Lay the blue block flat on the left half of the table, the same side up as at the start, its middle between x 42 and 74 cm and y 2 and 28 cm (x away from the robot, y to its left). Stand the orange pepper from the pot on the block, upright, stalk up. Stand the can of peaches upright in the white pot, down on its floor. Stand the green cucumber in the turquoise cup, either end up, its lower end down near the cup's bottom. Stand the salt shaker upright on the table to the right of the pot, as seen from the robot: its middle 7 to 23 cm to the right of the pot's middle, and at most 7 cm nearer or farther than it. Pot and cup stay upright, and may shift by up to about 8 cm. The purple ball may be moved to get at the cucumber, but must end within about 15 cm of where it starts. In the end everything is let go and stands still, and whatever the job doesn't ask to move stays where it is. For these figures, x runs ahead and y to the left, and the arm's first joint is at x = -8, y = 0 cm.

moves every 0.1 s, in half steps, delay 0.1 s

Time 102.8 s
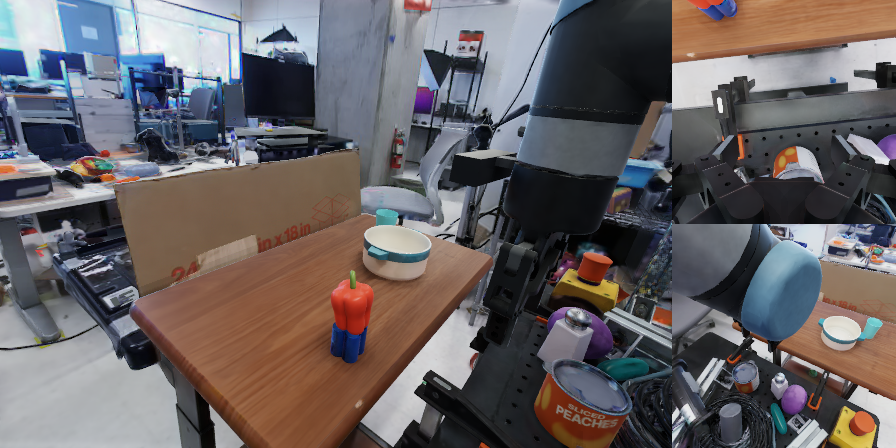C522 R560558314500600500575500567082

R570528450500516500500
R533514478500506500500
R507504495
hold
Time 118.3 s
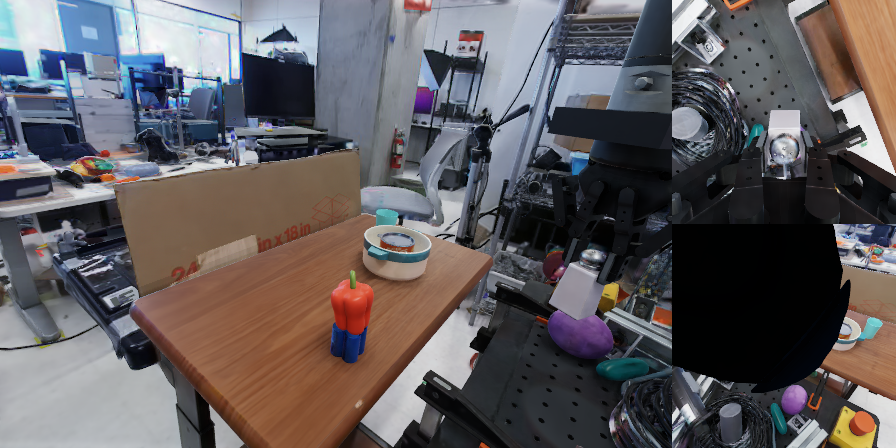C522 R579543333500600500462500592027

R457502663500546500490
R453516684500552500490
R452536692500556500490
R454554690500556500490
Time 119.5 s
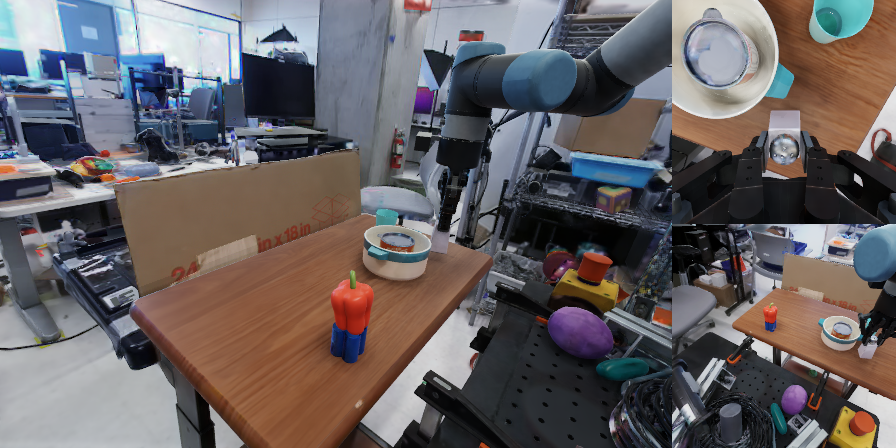C522 R562559399500600500529500596027

hold
hold
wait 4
R500510502
R500522500
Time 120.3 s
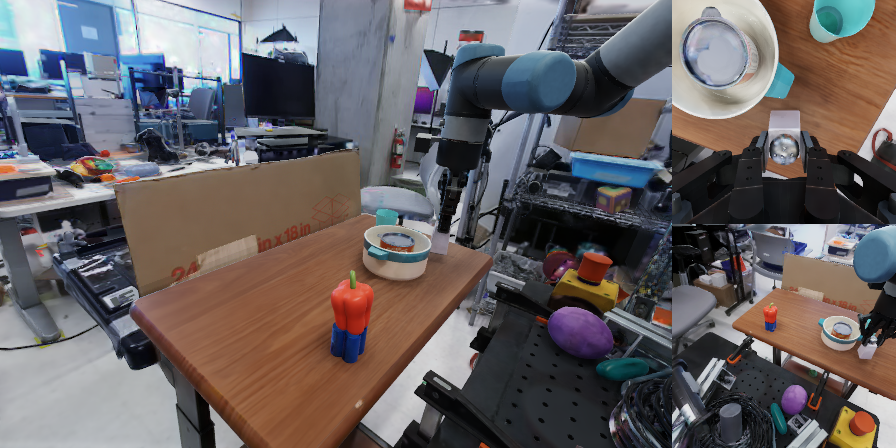C522 R562560399500600499529500596027

R500520500
R500514498
R500510500
R500510500
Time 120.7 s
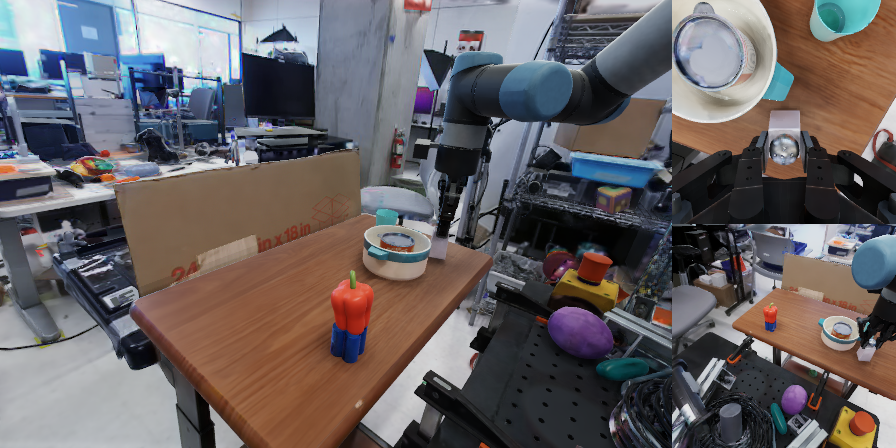C522 R562563399500600500529500596027

R500508498
R500504498500500500516
R502504498500500500516
R502502498500500500516
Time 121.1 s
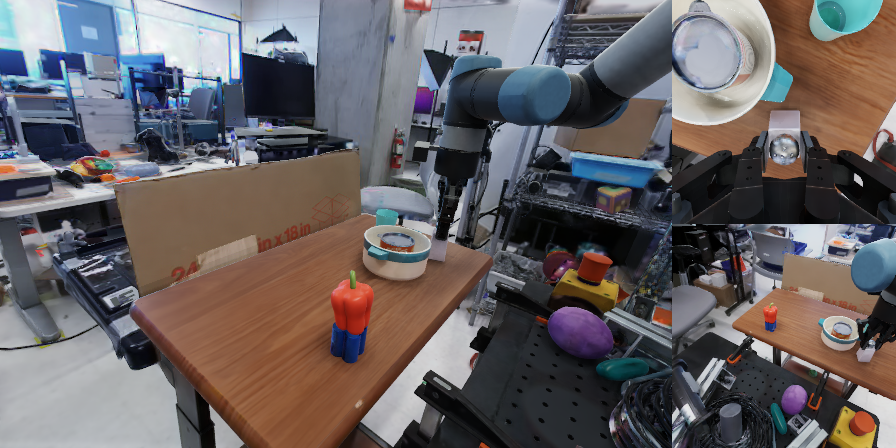C522 R562564399500600500529500596033

R499502496500500500510
R499490496
R500478498
R500466498
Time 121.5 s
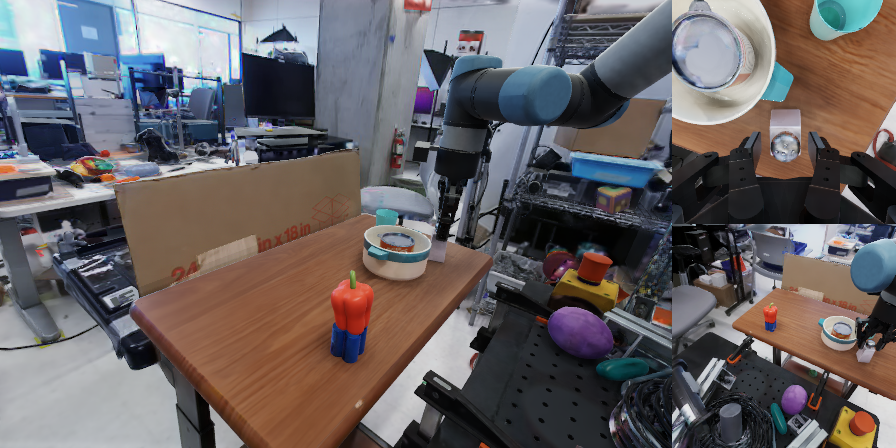C522 R562563399500600500529500596043

R500464500
R500466500
R498466500502498500533
R498464500502498500533
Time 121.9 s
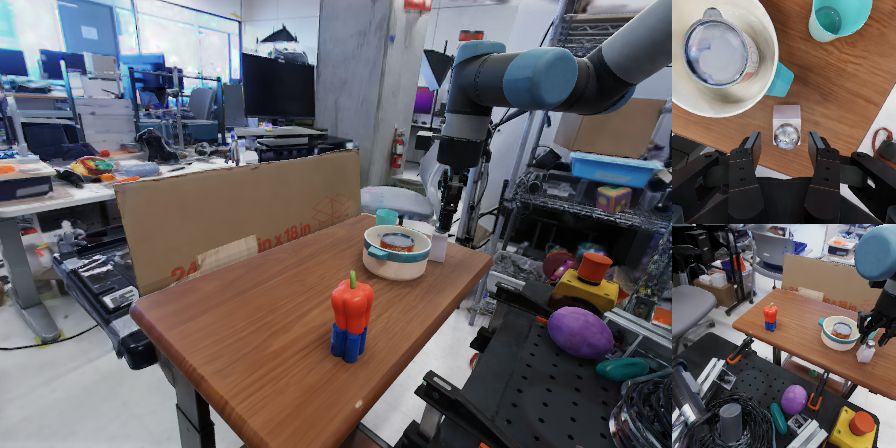C522 R562558399500600499529500596044

R498472502502500502532
R498484502500500502519
R498492500500500502506
R498494500
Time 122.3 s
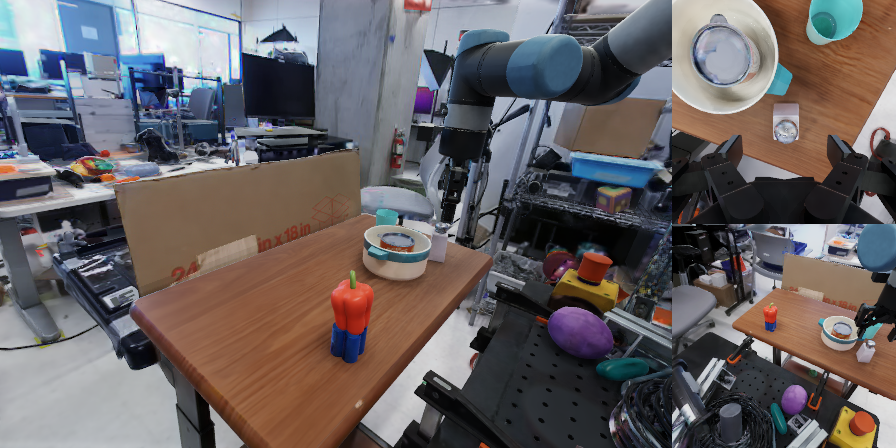C522 R562555399500600500529500596076

R500494500
R500494500
hold
hold
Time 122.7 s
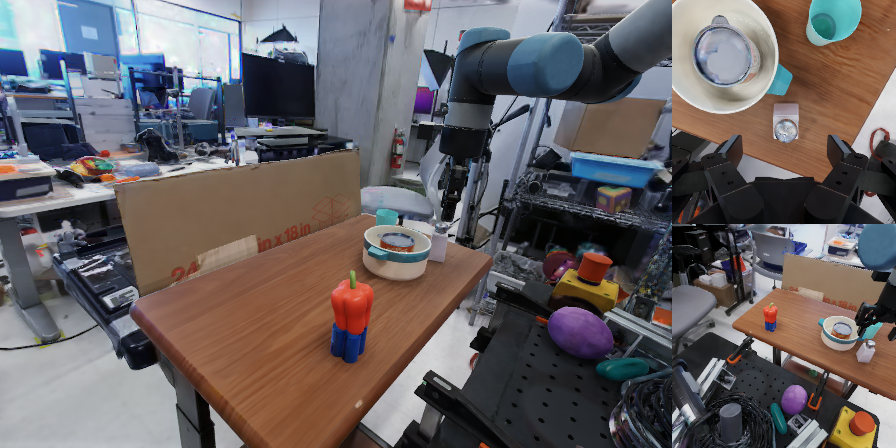C522 R562554399500600500529500596076

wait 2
R504500491500502500500
R518498466500510498500
R536494432500524500500
R556492396500536500500
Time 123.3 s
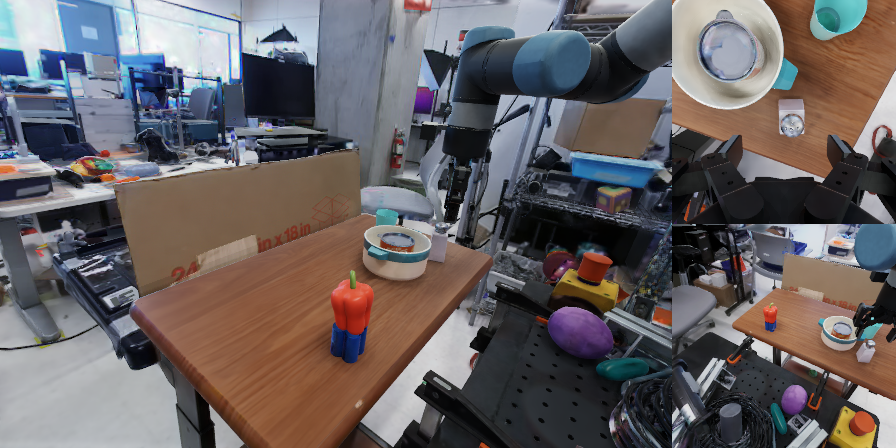C522 R565554393500600500535500594076

R567496368500544500500
R573504346500548500500
R573512336502550500500
R569518335502550500500
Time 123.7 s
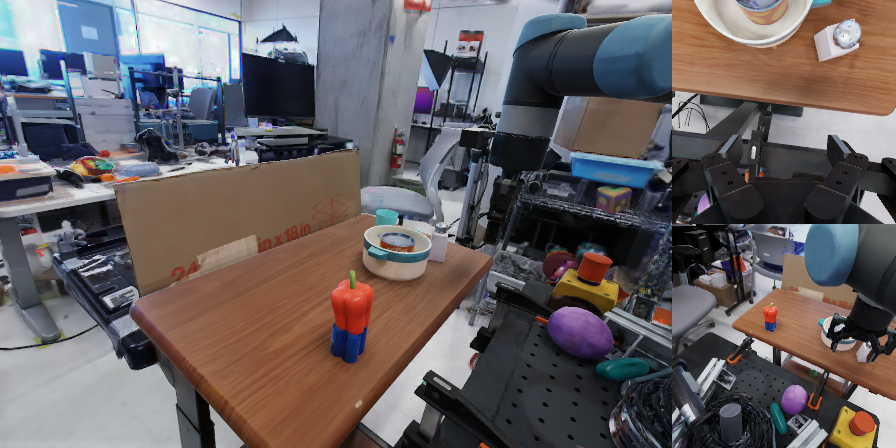C522 R578554366500600499560501580076

R562524342502548500500
R552526360500542500500
R539524389500532500500
R522516431500520500500
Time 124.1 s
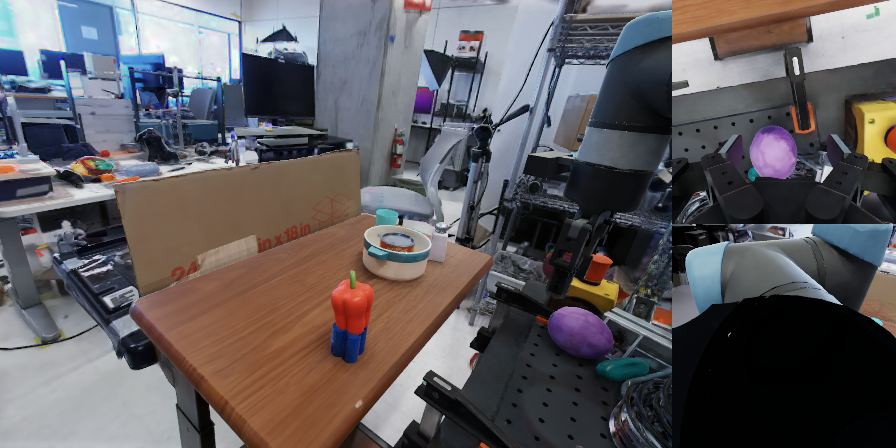C522 R588559339500600500580500561076

R511508470500510500500
R503502495
hold
hold
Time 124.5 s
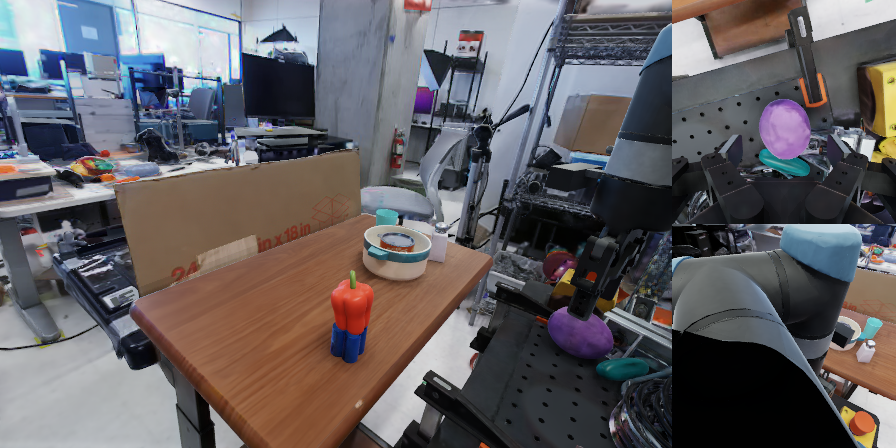C522 R589560335500600500582500557076

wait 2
R500506500500486500500
R500510500500472500500
R500514500500464500500
R500514500500464500500
R500522498500478500500
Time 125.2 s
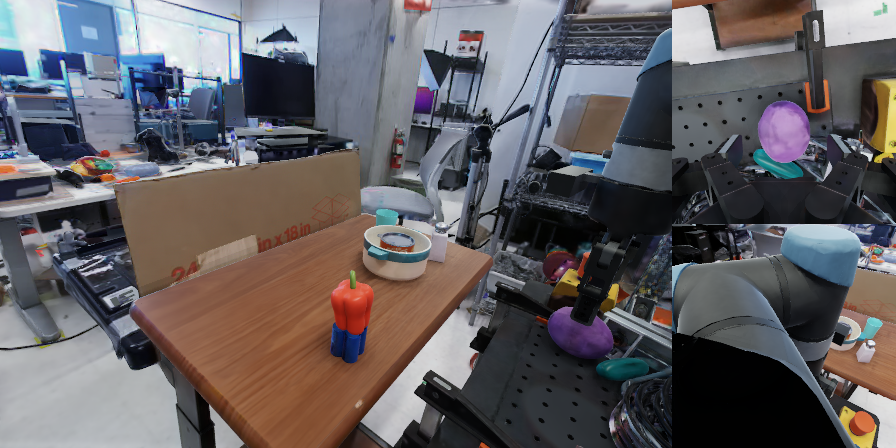C522 R589562336500600500570500572076

R502528498500490500500
R502530498
R502526498
R499524496
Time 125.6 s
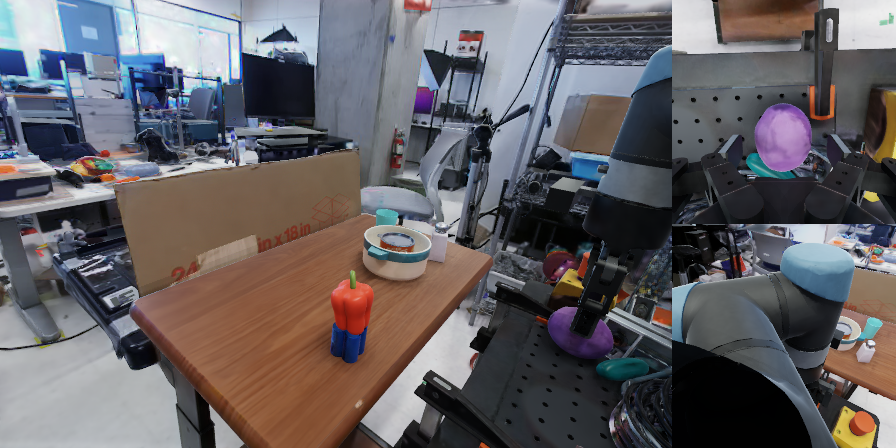C522 R589566336500600500567500574076

R499522496
R500520498
R500518498
R499516496
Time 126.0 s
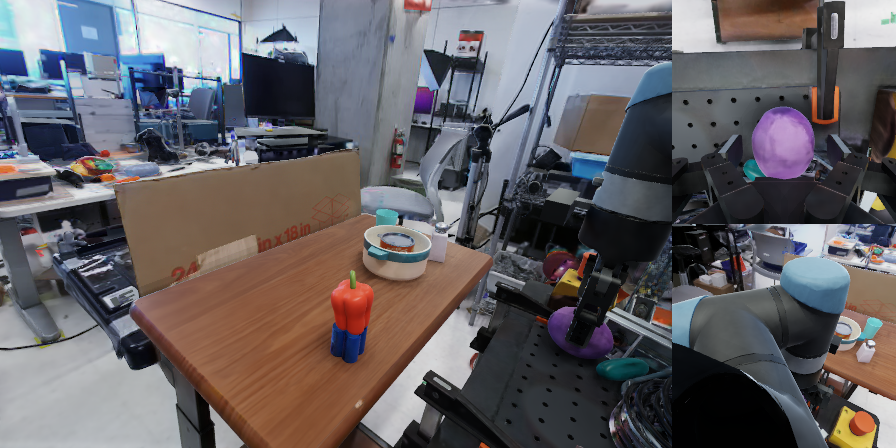C522 R589570336500600500567500574076

R499514496
R499512496
R500510498
R499506496
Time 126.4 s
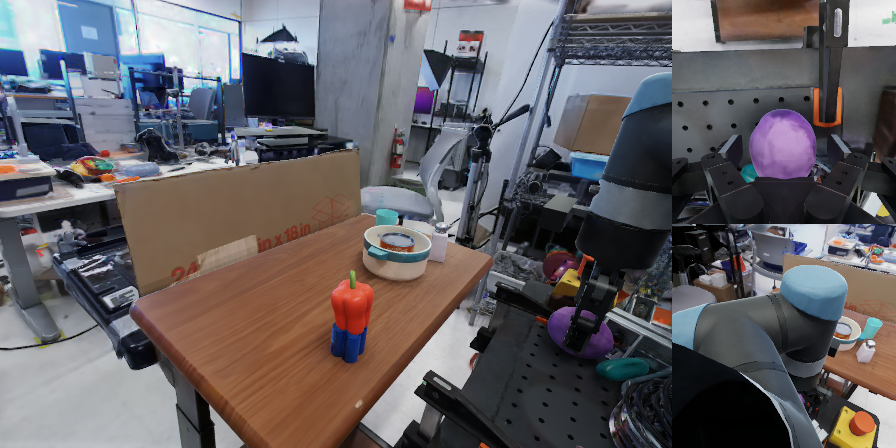C522 R589572336500600500567500574076

R499504496
R499502496500498500460
R500500498500498500460
R500500498500500500460
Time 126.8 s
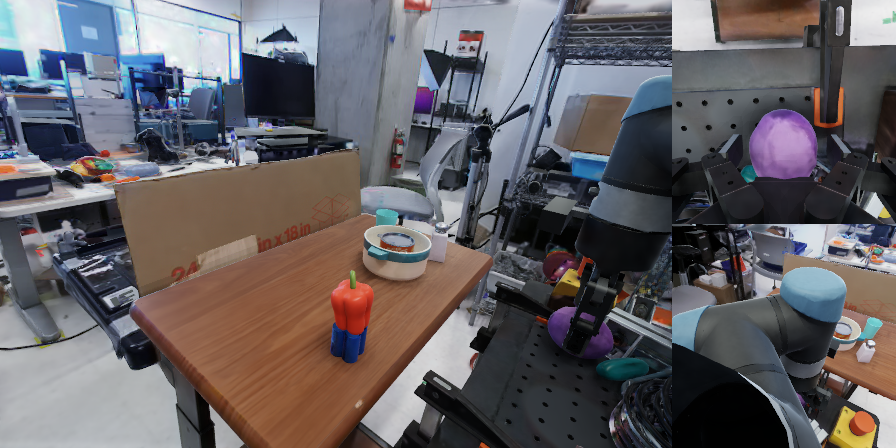C522 R589572335500600500566500575060

R500498498500500500460
R500496500500500500460
R500496500500498500460
R500486500500500500460
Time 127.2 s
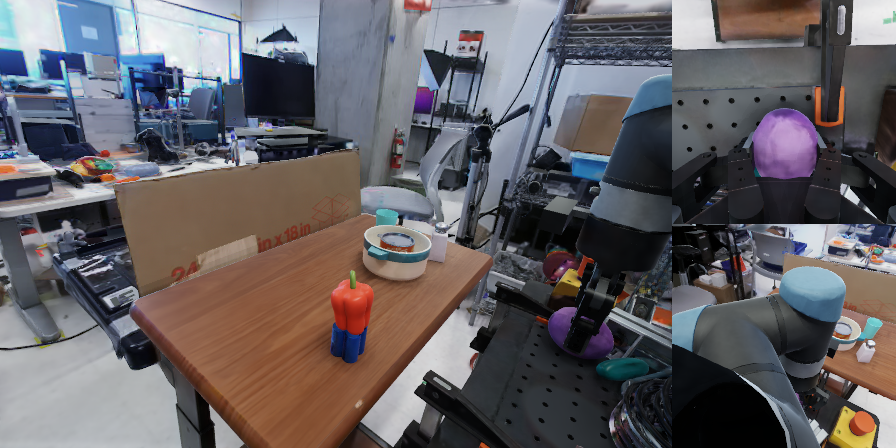C522 R589572335500600500566500575045

R500474500
R500472502
R498486502
R498496502
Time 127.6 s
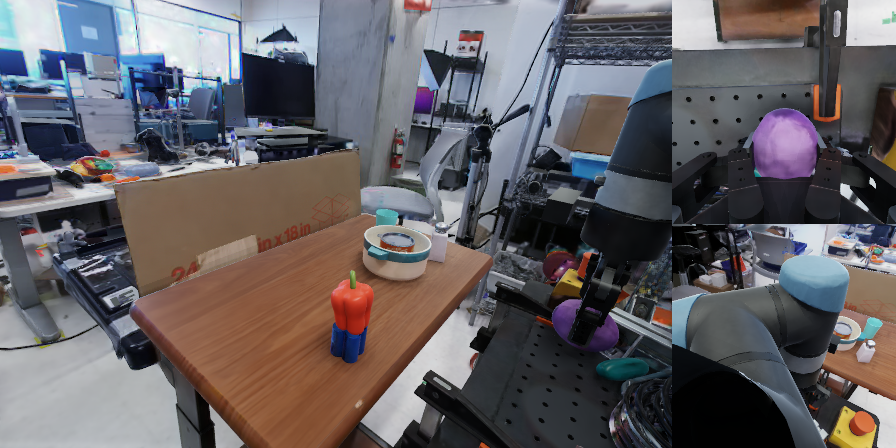C522 R589568335500600500566500575045

hold
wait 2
R491498496500488500490
R481498487500478500490
R477498486500474500490
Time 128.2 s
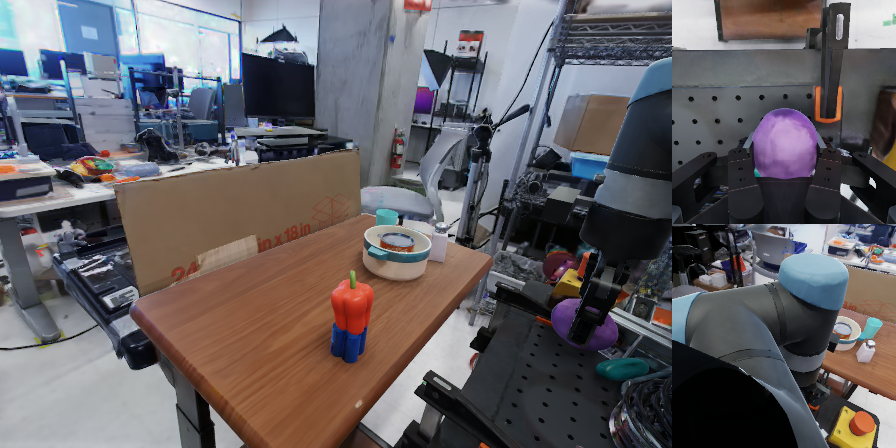C522 R588568335500600500563500577045

R477500486500474500490
R475500484500472500490
R477500486500476500490
R477500486500476500490
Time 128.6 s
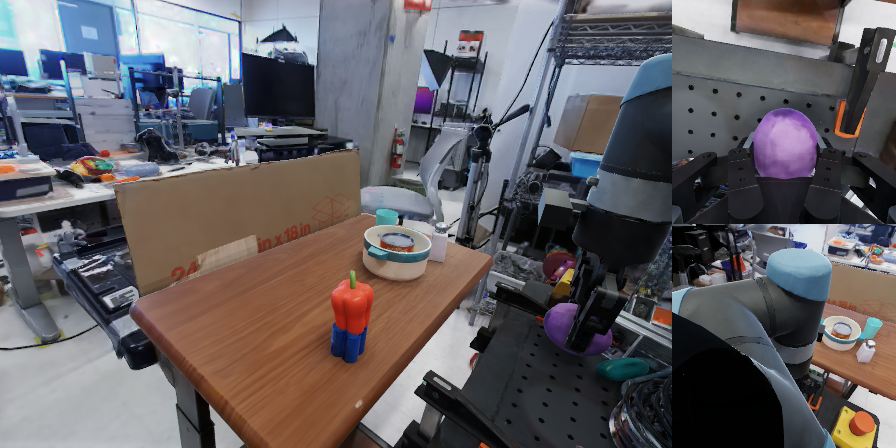C522 R584568332500600500549500587045

R477500486500474500490
R477500484500474500490
R477500486500474500490
R477500484500472500490
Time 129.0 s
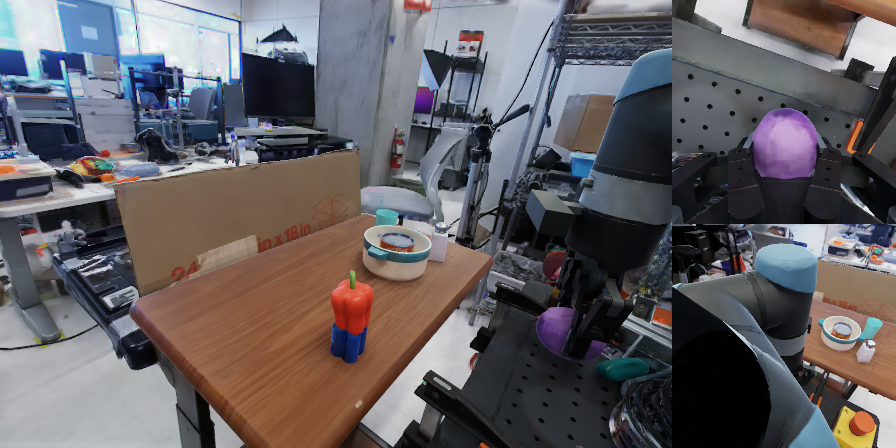C522 R580568329500600500535500594045

R479502486500474500490
R477502484500474500490
R475502484500472500490
R477500486500474500490
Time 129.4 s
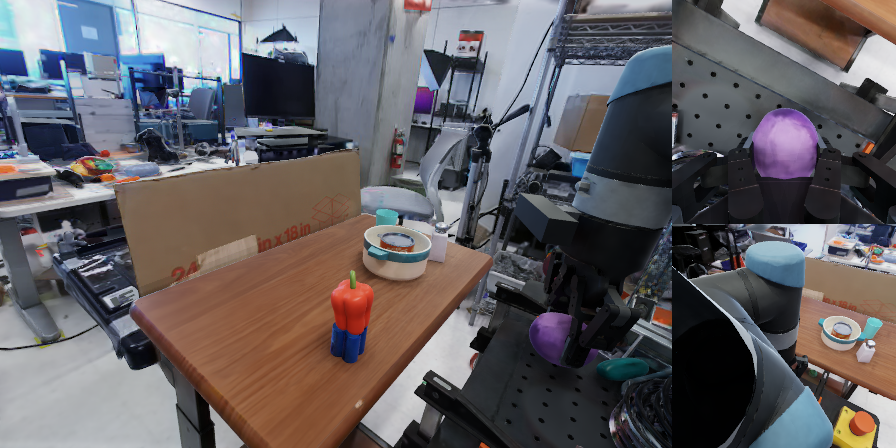C522 R575568326500600500516500599045

R479506486500480500490
R479510486500484500490
R479512486500486500490
R489510494500492500490
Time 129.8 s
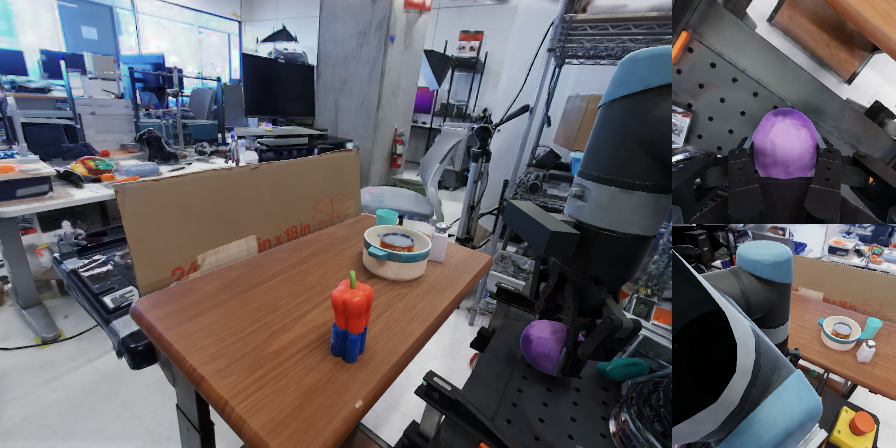C522 R571569323500600500505500600045

R496512499
R498510500
R500508500
R500504500500500500531
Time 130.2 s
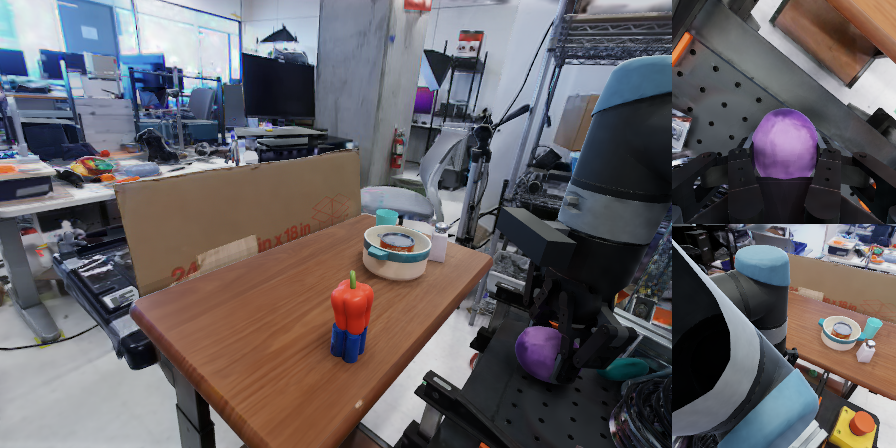C522 R571571323500600500504500600045

R500504500500500500531
R500502498500500500531
R502502498500500498524
R502490498500500498511
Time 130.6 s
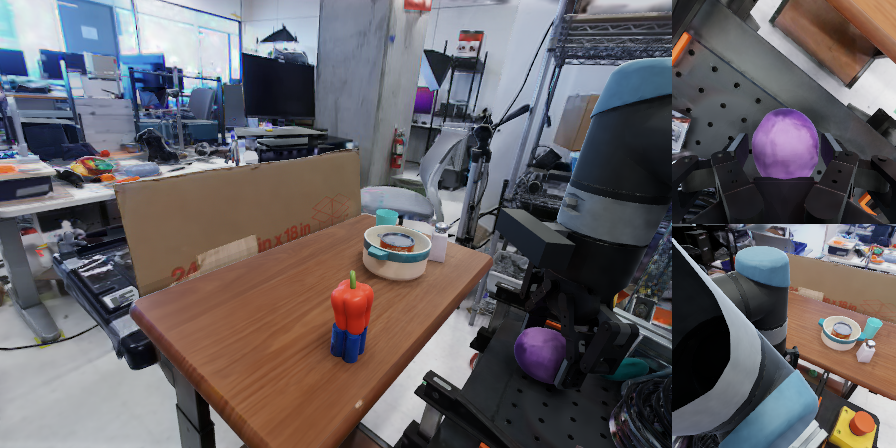C522 R571571323500600500504500600076

R500476500
R498466500
R498466502
R500466502
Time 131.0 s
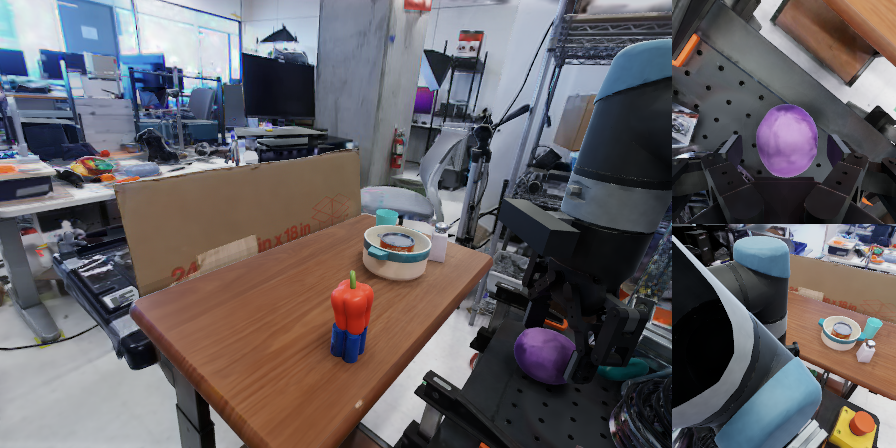C522 R571567323501600500504500600076

R498466502
R498464502
R498466502
R500476502
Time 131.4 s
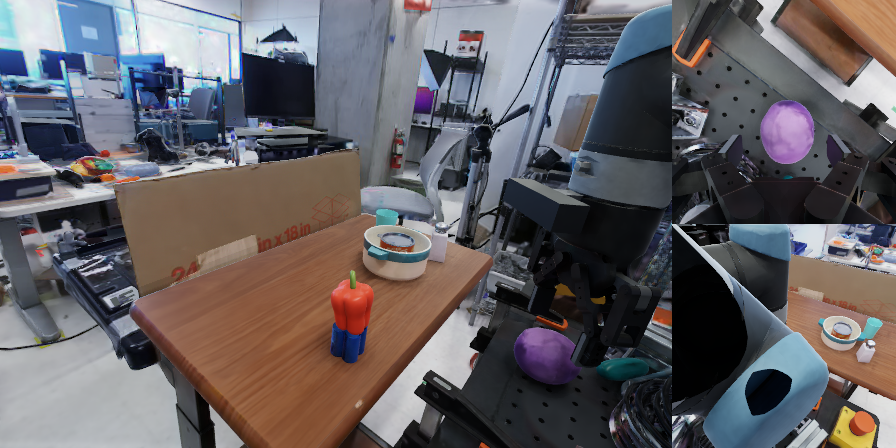C522 R571560323501600500504500600076

R500490502
R498498502
R498498502
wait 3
R505500503498498498500
R517506505492494487500
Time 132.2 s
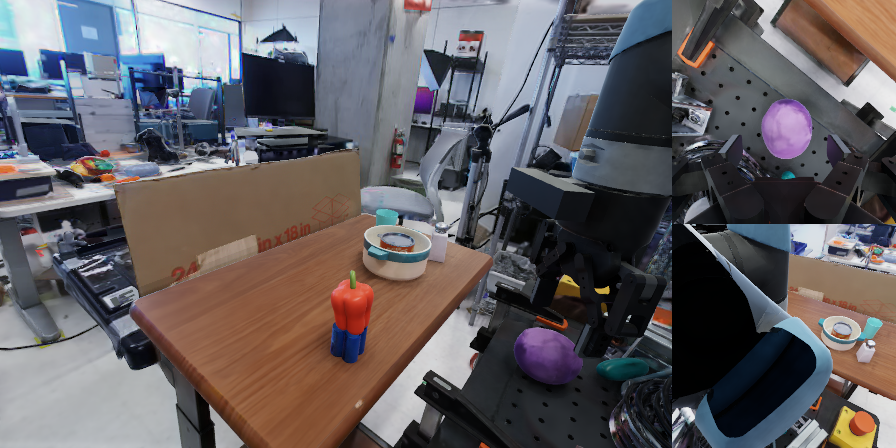C522 R571559323501600500504500600076

R532514510483488473500
R545518512475482462500
R552514515470478457500
R554508515467474455500
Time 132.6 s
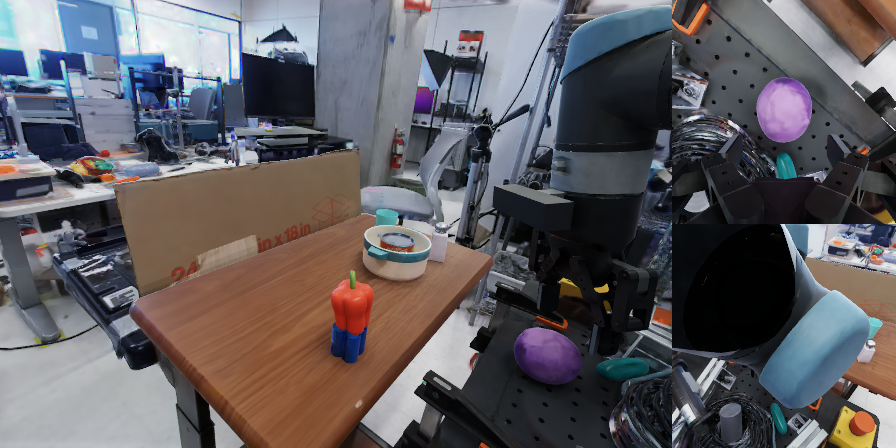C522 R578562325522597487495514599076

R550502515468474459500
R539498513473478466500
R524496508482486479500
R511498502492492489500
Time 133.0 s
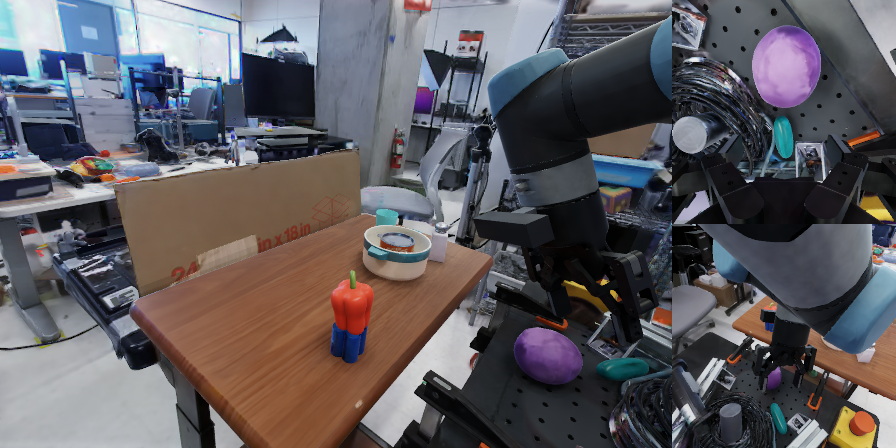C522 R585561327543587477488532594076

hold
hold
hold
hold
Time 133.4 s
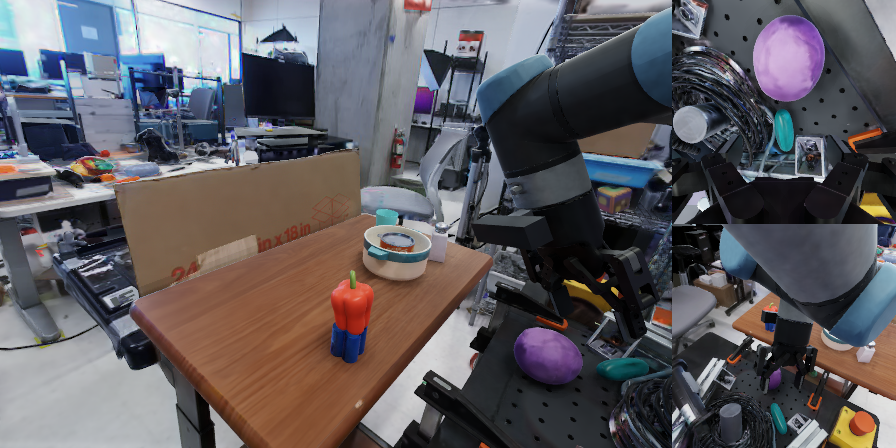C522 R586561327546585476486534593076

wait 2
R506510497500504500460
R511520494500506500460
R517528493500508500460
R519528492500506500467
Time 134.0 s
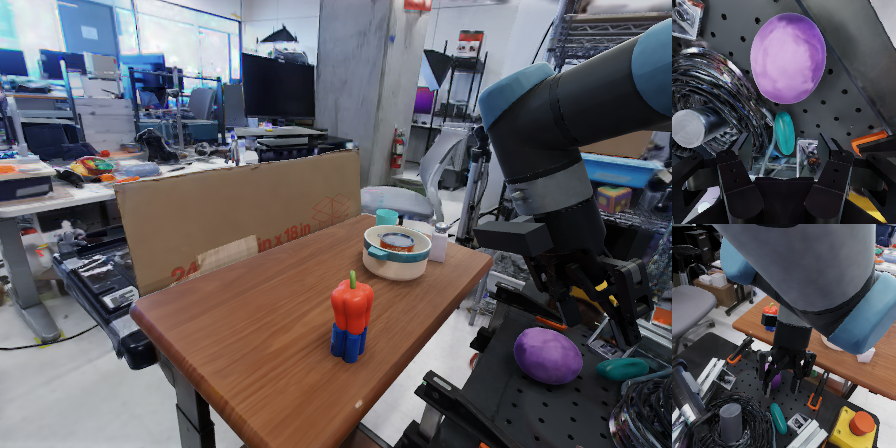C522 R587563327546585475488534593052

R517524495500506500482
R515524493500504500491
R515524493
R515526491
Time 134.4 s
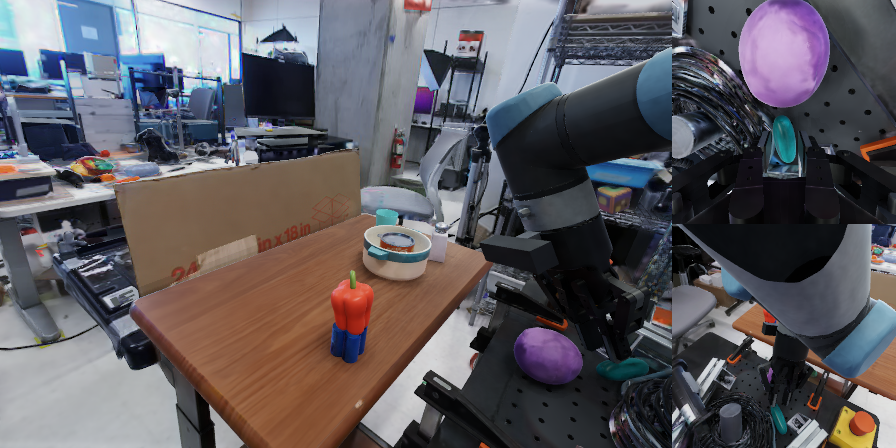C522 R590569325545585474491534594026

R511518494
R509514496
R506506499
R506506499
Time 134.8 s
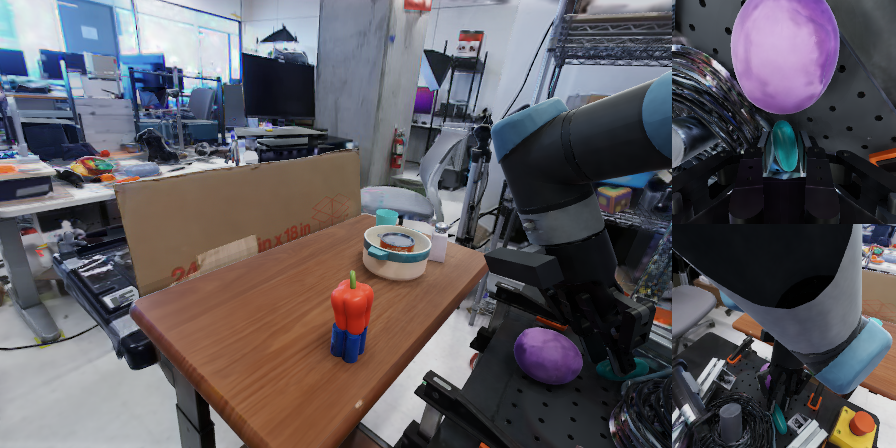C522 R592571324545585474491534594026

R504502499
R504502499
hold
hold
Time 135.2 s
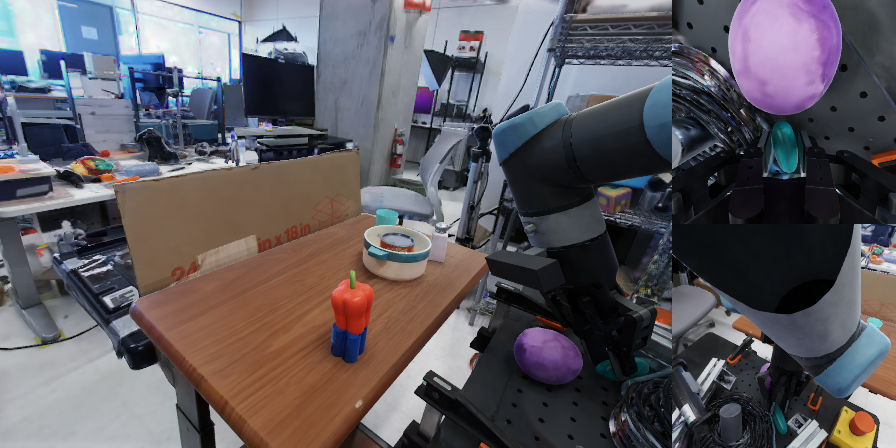C522 R592572324545585473491534594026

R502500500500500500474
R500500500500500500474
R500500500500500500475
R500500500500500500479
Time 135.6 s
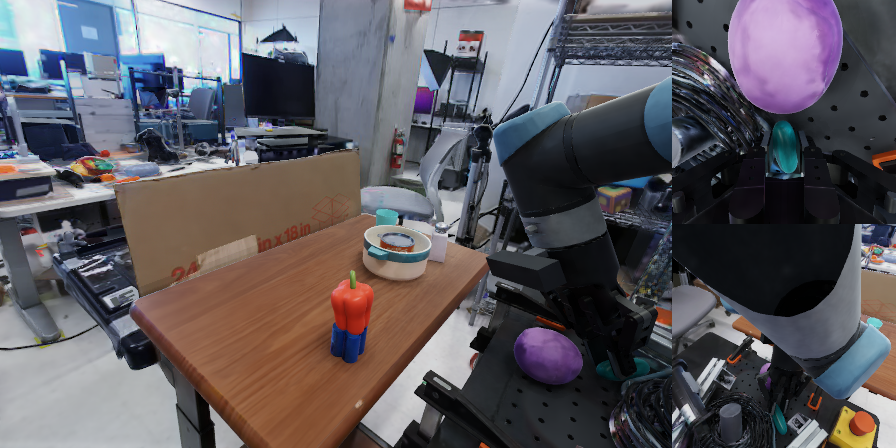C522 R592572324545585473491534594021

R500500500500500500479
R500500500500500500479
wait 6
R494490503
R489480506
R483472509
R484470511
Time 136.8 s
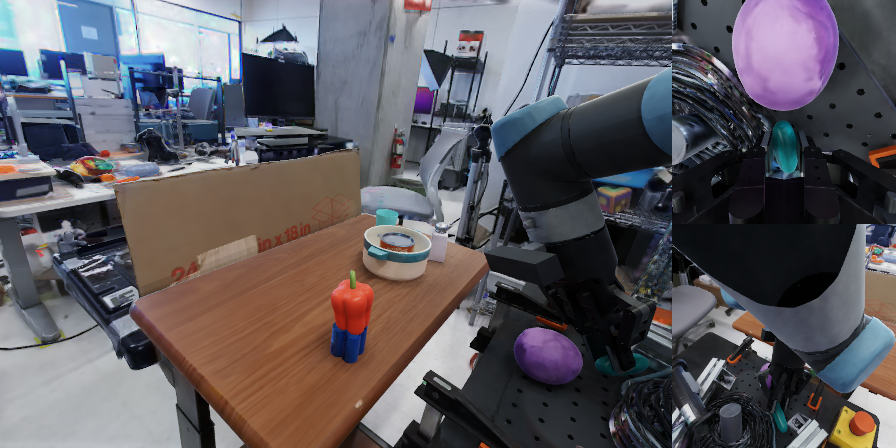C522 R591569325545585473491534593021

R482470511
R482470511
R483474507
R491484504
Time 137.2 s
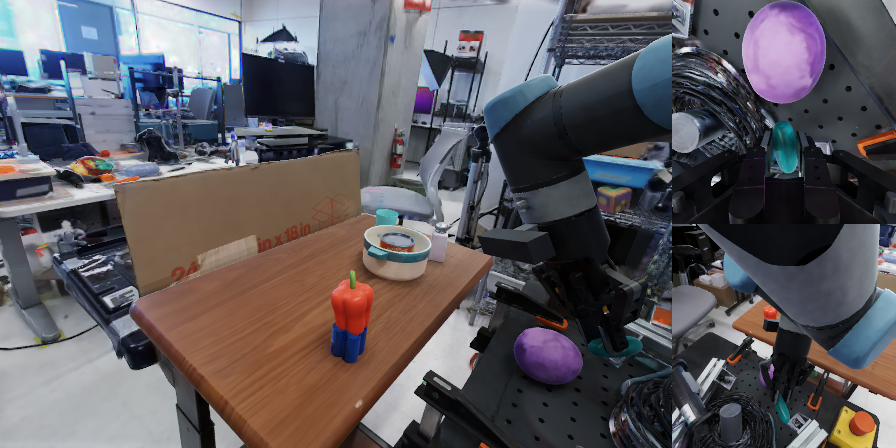C522 R589565327545585473491534593021

R494494501
R496498503
R496498503
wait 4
R497498507502502500490
